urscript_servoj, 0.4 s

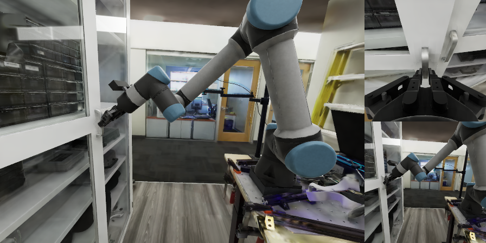R joints -189 -68 113 -185 -85 -4, 705 45 -15, 76 -3 -65, -5 -100 0, 13. Camera 381 585 121, 4 -98 -20, -100 -5 6
servoj([-3.3002, -1.1857, 1.9689, -3.2204, -1.4848, -0.0708])
rq_move(216)

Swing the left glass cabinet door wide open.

servoj([-3.2851, -1.2327, 2.0381, -3.2442, -1.5312, -0.0310])
rq_move(255)
